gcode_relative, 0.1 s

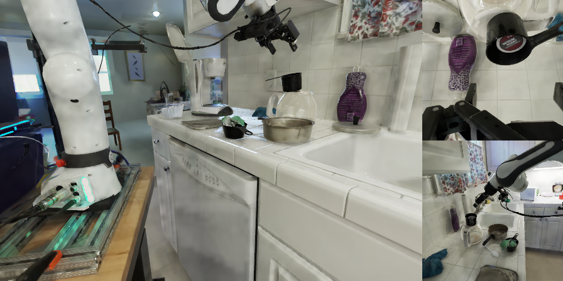R 649 165 287, 65 31 -69, -44 90 0, 83. Camera 270 -621 197, 12 95 -27, 99 -14 -3

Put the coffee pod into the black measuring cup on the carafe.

G91 G1 X0.2 Y0.0 Z-0.4 A-0.2 B0.0 C0.1 S83.0
